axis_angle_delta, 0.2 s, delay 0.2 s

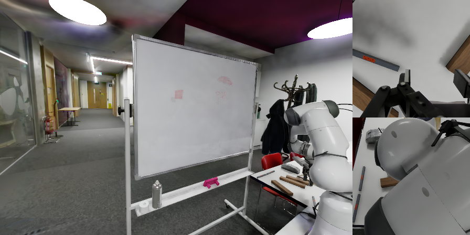R 506 240 78, -2 3 -100, 73 69 1, 66. Camera -859 -121 665, 49 86 -13, 87 -49 4

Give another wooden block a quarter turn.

position: 3.9 9.4 -0.6; rotation: -0.07 -0.01 -1.00 29.2; gripper: 6.6
